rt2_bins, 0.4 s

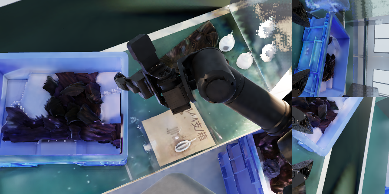R 521 -105 184, 66 18 -73, 26 -96 -1, 60. L 259 232 190, 95 -12 -29, -12 -99 3, 92. Camera 134 2 1101, 30 -12 -95, -38 -93 0

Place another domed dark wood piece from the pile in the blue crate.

0 156 45 106 128 134 101 82 128 128 128 128 128 128 0
